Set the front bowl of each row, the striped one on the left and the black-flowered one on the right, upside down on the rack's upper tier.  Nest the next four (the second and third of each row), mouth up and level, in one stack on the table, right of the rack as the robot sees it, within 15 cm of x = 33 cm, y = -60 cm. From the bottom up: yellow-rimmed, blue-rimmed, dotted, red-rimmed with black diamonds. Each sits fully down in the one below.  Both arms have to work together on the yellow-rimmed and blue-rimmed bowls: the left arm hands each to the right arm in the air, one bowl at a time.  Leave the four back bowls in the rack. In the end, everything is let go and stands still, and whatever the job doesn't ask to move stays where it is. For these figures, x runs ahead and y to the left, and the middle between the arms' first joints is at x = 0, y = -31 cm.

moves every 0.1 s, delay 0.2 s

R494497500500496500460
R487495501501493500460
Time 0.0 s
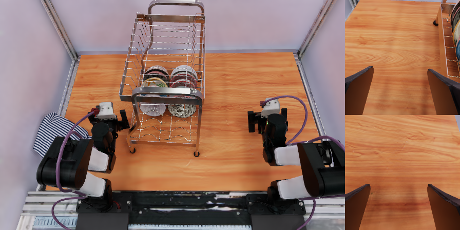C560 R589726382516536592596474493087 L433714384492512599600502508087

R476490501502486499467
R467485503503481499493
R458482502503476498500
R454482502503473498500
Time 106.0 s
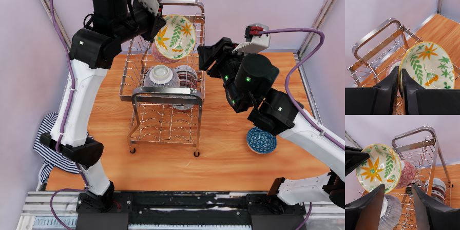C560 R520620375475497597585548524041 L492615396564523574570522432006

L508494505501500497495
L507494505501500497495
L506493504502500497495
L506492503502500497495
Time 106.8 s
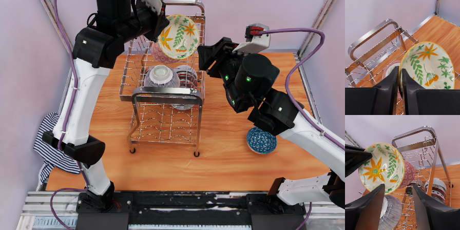C560 R520620375475497597585548524041 L494615397564523573571519432006

L499498500
L499498500
hold
hold
hold
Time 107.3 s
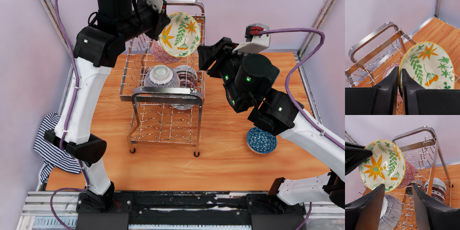C560 R520620375475497597585548524041 L495614397564521574571519432006

hold
R498504508500500501500
R496509516501499502500
R492513526502498504500
R489518533502498504500
R486523529501497502500
R484521526500496501500
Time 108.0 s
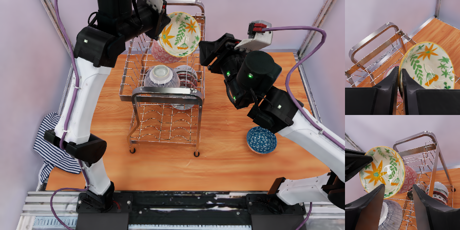C560 R520618378475494597583550524041 L495614397564521574571519432006

R486515521500496501500
R489510520500497501500
R491509517
R492507514
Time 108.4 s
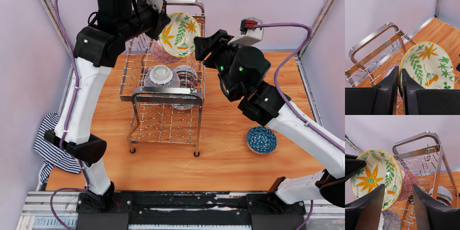C560 R517623386474492596582551526041 L495614397564521574571519432006

R494502512
R495498512
R496496512
R496498513
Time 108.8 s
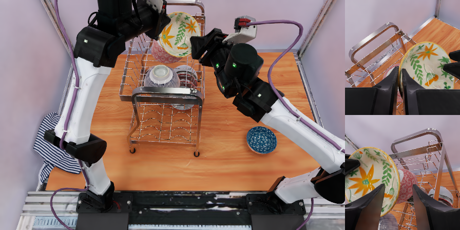C560 R515625390473493596582550527041 L495614397564521574571519432006

R497500510
R498501508
R498502505
R498501504
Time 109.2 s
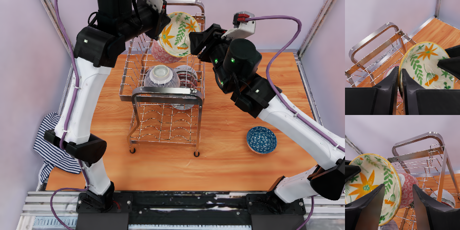C560 R515624392473493596582550527041 L495614397564521574571519432006

R499501504
R499501504
R499501504
R499501502
hold
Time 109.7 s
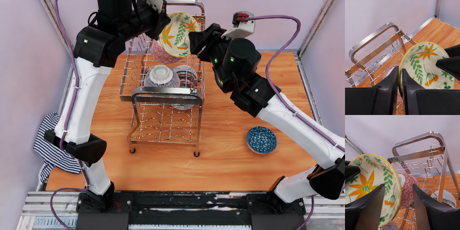C560 R514624393472493596582551527041 L495614397564521574571519432006

hold
hold
hold
hold
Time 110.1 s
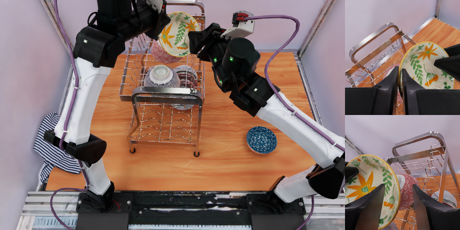C560 R514624394472493596581551527041 L494613397564521574571519432006

R501499500500500500492
R502498500500500500492
R502498500500500500460
R502499500500500500465
R502499500500500500479
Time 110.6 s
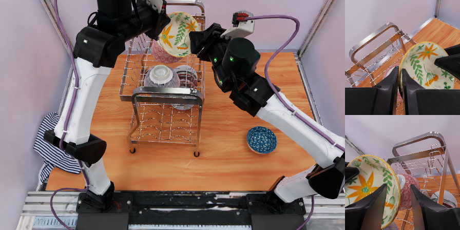C560 R514624394472492596581551528034 L494614397564521574571519432006

R502500500500500500493
R502500500500500500493
R502500500500500500493
L500500500500500500537
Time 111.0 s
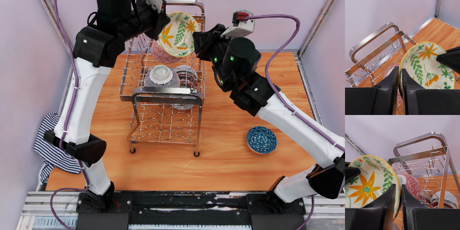C560 R514624394471492595581551529007 L494613397564521574571519432006

L501501500500500500537
R502500500 L501501499500500500532
R501497500501501501495 L501506499
R501495499502501502495 L502511501497500502500
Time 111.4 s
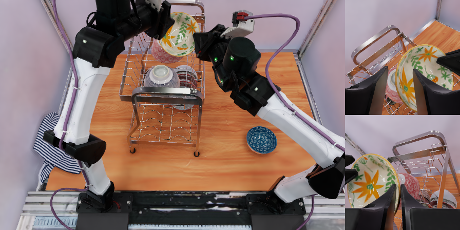C560 R514625394471494595581551528005 L494611397564518574572520433042

R501495499502501502495 L502513502496500502500
R500495499 L502512502496500502500
R500495499 L497505494497500502500
R499495499 L492500487
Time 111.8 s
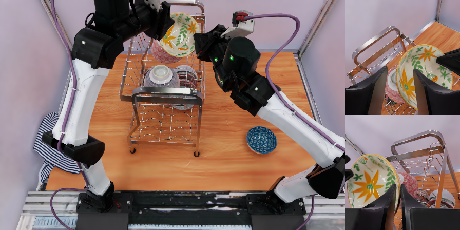C560 R514625394472494596582550527005 L494612397564518574572520433042

R499496499 L485494476
R499497499 L478486466
L468476463503498498500
L460470465505496497500
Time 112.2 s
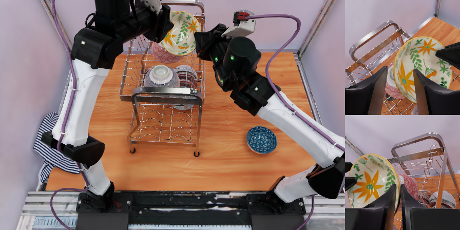C560 R515624394473492596581551527005 L493614395564522574571519432042

R500502499 L463474474505496497500
R509498500 L465481482504494498500
R518492501 L469488487503493498500
R532489500498500499495 L479496493501495500500
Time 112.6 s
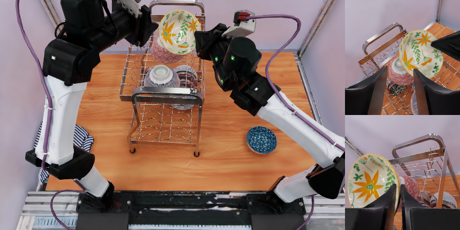C560 R515624394473492596581552528005 L482603384562514577574521436042

R544487499 L486499497500496500500
R542488497497500499495 L494500501
R541494495496499500495 L497503504
R537503494495498499495 L497504504
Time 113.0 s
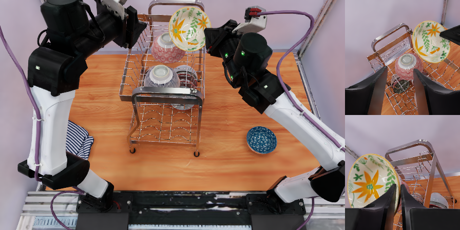C560 R524622396476492597583551525005 L477600380560511580577522440043

R539511496493497498495 L497504504
R527515497493497498495 L497504504
R522525497491496497495 L498504504
R518534497490496496495 L499504503
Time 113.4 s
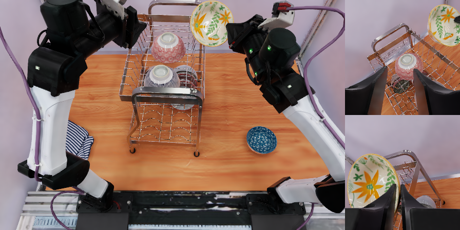C560 R539619396479492598583551522005 L477600380560511580577522440043

R523542498488496496495 L500504503
R520534499490497497495 L500504502
R518532498490497497495 L500503502
R515533496491496497495 L501503502
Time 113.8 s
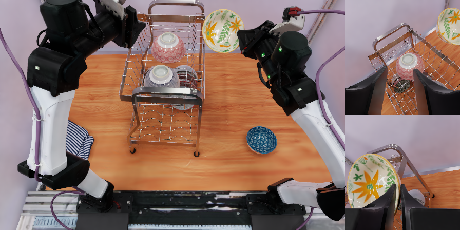C560 R547627396479500598585550518005 L476600381559511580577522440043

R518541496490496497495 L501502501
R516534496491497497495 L500500500
R515535497491497497495
R513535497491496497495 L500498499
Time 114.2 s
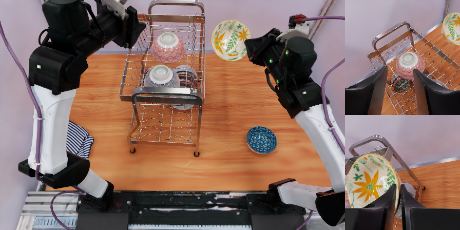C560 R554637396480507598586549514005 L476601381558512580577521440043

R518542496490497496495 L500498499
R514532497492497497495 L500498499
R513532497492497497495 L500498499
R513533497492496497495 L500498499
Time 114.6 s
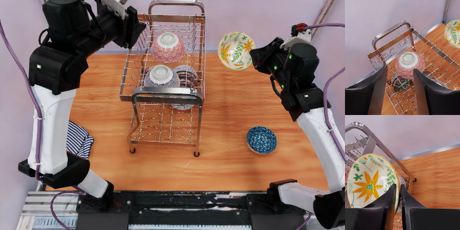C560 R559646396480514597587548511005 L476601381558512580577521440043

R517540497490496496495 L500498499
R514532497492497497495 L500498499
R513532497492497497495 L500498499
R512535497491496497495 L500498499
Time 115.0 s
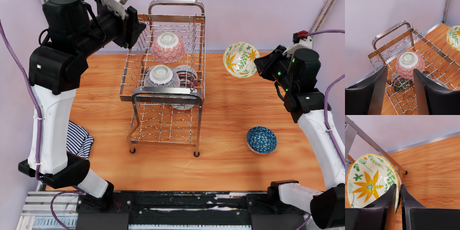C560 R566657396481523595589546506005 L476601381558513580577521440043

R517543497490496497495 L500498499
R514535498491497498495 L500498499
R513536499491496498495 L500498499
R513537500491495498495
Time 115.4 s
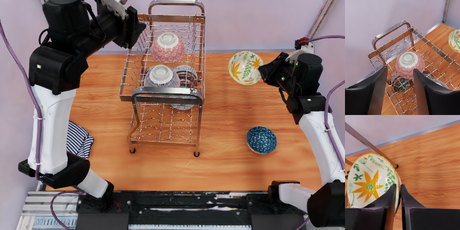C560 R572666396482530594590544503005 L476601381558513580577521440043

R517545499489495498495 L499498500
R513538500490496499495 L499498500
R512538500491496499495 L500498499
R512537499491495499495
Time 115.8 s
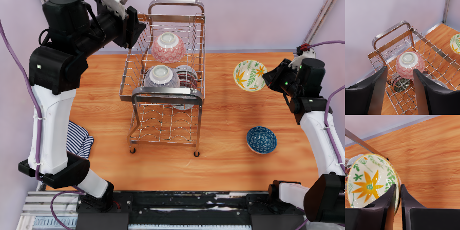C560 R578676395483538591591542500005 L476601381558513580577521440043

R517543498490495499495
R514536498491495500495
R513537498491495500495
R512537498491494500495
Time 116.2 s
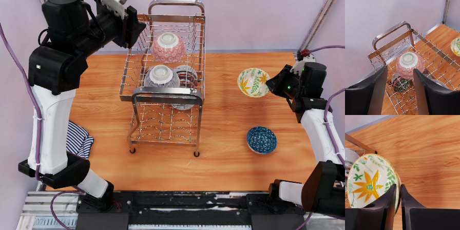C560 R584687396484545588592540496005 L476601381558512580577521440043

R516542498490494500495
R512536497491495501495
R512538495491495501495
R510535495492494502495
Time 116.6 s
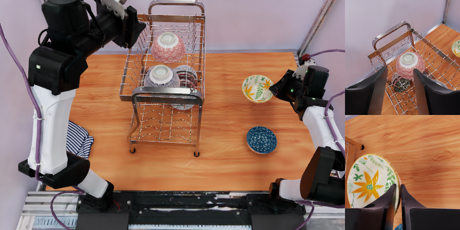C560 R590696396484552584592538494005 L476601381558512580577521440043

R511535496492494502495
R510535496491495502495
R503526494493495503495
R500520494495494503495
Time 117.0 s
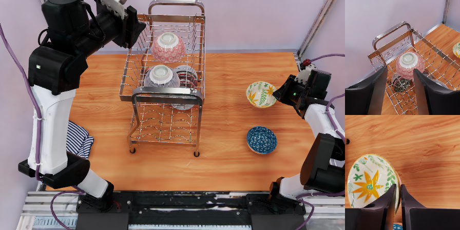C560 R595704396484557581593537493005 L476601381558512580577521440043

R500517495495495503495
R501519495495495504495
R500521494494496504495
R500518494494496504495
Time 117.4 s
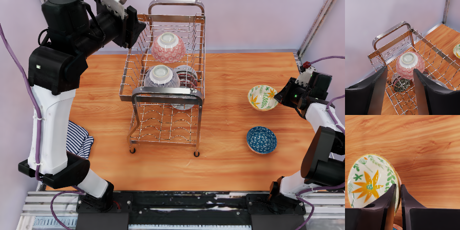C560 R598710396484560578593535492005 L476601381558512580577521440043

R499515494495496504495
R498515494495495504495
R499515495495496504495
R497513495496496505495
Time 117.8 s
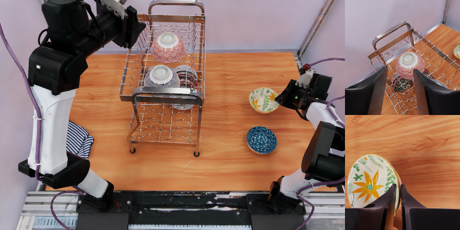C560 R600713396484562577594534492005 L476601381558512580577521440043

R496510496496496505495
R495506496497496505495
R494506496497496505495
R493505495497496505495
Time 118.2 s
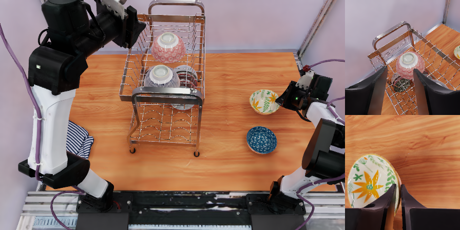C560 R601716396484564576594534491005 L476601381558512580577521440043

R494505496497496505495
R494505496497497504495
R495503496497498503495
R496501497498499502495
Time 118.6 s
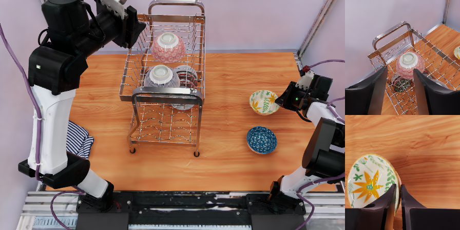C560 R600716395481563575593536493005 L476601381558512580577521440043

R498499498
R500498500
R501497501
R501497501
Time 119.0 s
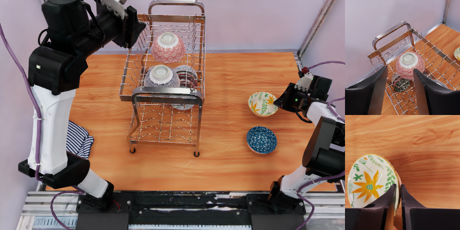C560 R599718394479565573592538494005 L476601381558512580577521440043

R501497501
R501499501
hold
hold
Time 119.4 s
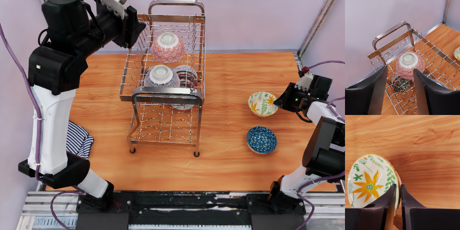C560 R599717394478565573592538494005 L476601381558512580577521440043

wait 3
R500507499502500502495
R500514498503500503495
R499521498504500505495
R497530495504500507495
R494532494502499507495
R494528496502499506495
R495521499502499504495
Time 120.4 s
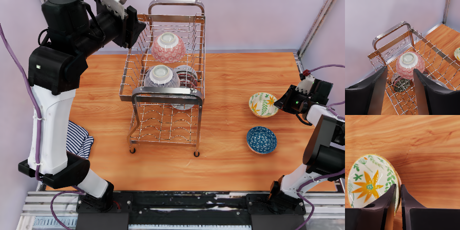C560 R600721394477562575591540494005 L476601381558512580577521440043

R496517500502500503495
R496514497
R495513495
R495511494
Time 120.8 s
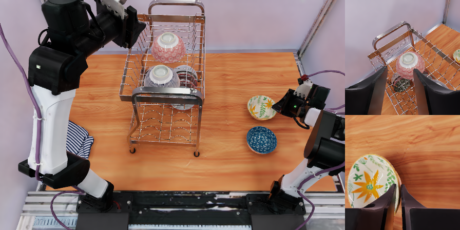C560 R600726395476560576591542496005 L476601381558512580577521440043

R495510494
R494511493499500503531
R494511492498500503531
R495511493498500503527
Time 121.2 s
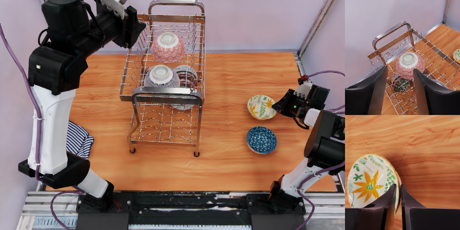C560 R600726395476559577591542496007 L476601381558512580577521440043

R498510494497500501500
R500509495
R501506496
R501504497
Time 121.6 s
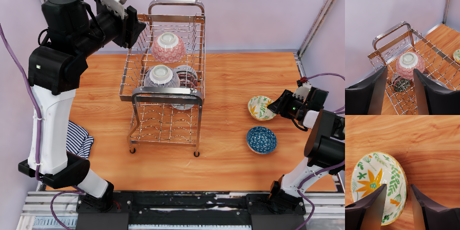C560 R599727395474558577589545497035 L476601381558512580577521440043

R501502498
R501502498
R502493494
R503484490
R504469487
R504453487
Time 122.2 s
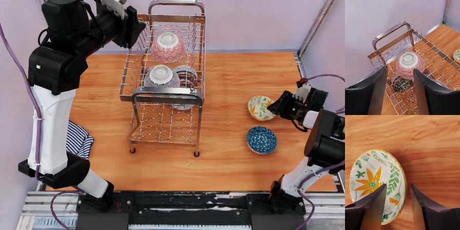C560 R599728394474559576589545496035 L476601381558512580577521440043

R501451479501498496500
R498455472501497494500
R495467469499496494500
R492481462497496494500
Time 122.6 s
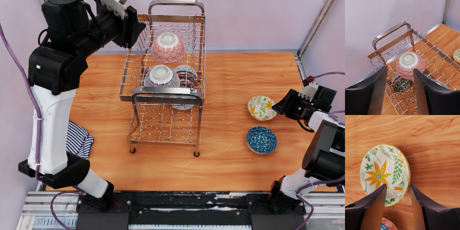C560 R600719388476560577590543494035 L476601381558512580577521440043

R490495455496496495500
R489503453495497496500
R488506452495498496500
R489505458496497495500
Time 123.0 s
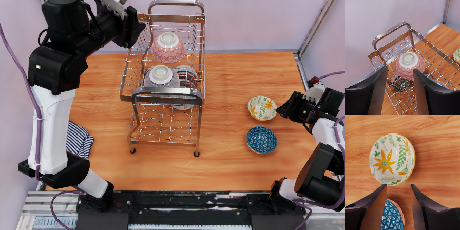C560 R600711379479560577593537496035 L476601381558512580577521440043

R490506462497497496500
R492506467497498496500
R492506472497498497500
R491506477497497498500
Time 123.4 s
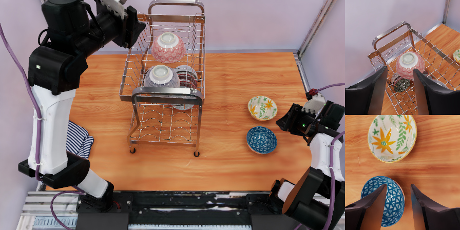C560 R598712367482562576594533496035 L476601381558512580577521440043

R493505481497498498500
R494505483497498499500
R494505485497498499500
R495504486
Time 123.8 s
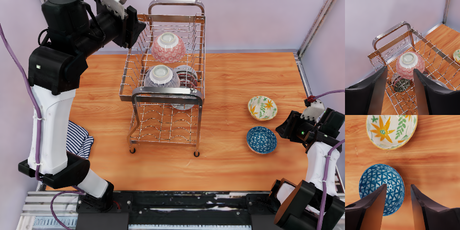C560 R596713361483563575595530497035 L476601381558512580577521440043

R494504486
R495504486
R495503489
R495502492
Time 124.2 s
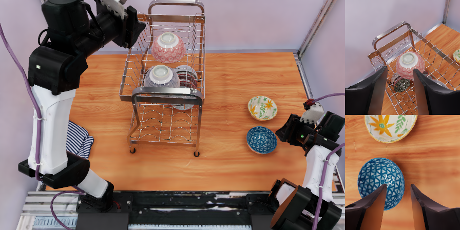C560 R596714358484564575596529496035 L476601381558512580577521440043

R494501495
R494501496
R495501497
R495501497
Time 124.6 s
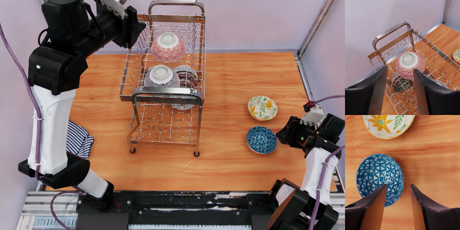C560 R596714356484565574596528496035 L476601381558512580577521440043

R495500497
R496500498
R497500499
hold
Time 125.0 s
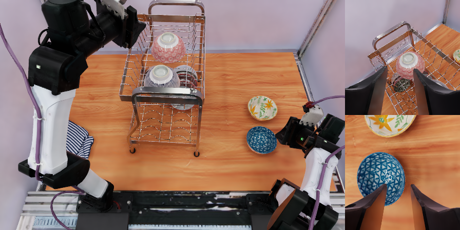C560 R595714356483565574596529497035 L476601381558512580577521440043

hold
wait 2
R499509504501500499500
R499517506
R500516507
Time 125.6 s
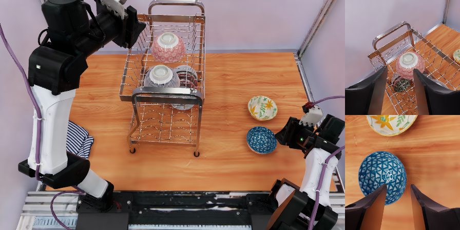C560 R595715355482565574596529497035 L476601381558512580577521440043

R503513511503502497500
R507509515504503496500
R507511514504503496500
R508509513503503497500
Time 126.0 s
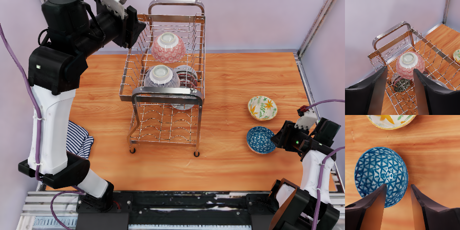C560 R592720355480566573595530499035 L476601381558512580577521440043

R509506513503504497500
R508504513503503497500
R507504512503503497500
R507504511503503496500
